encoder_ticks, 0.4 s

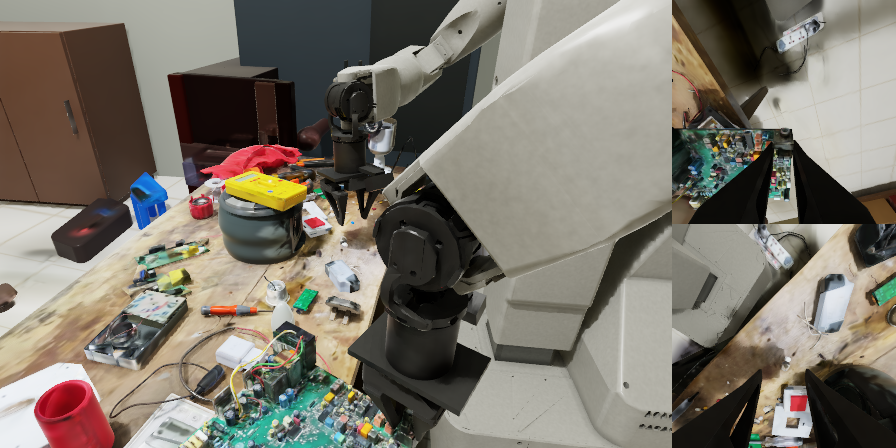R joints -41 -26 74 106 38 -35 88, 383 73 73, -7 11 -99, 79 61 1, 50. L joints -1 104 -47 -118 -13 -1 41, 287 507 88, 0 1 -100, -87 50 1, 22. Camera 323 773 451, 11 -86 -49, -99 -13 0
1584,1757,2895,3253,2482,1651,3050,50,2033,3233,1516,706,1896,2034,2518,22

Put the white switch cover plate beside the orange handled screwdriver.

1569,1627,2834,3221,2386,1740,3005,51,2033,3233,1516,706,1896,2034,2518,0
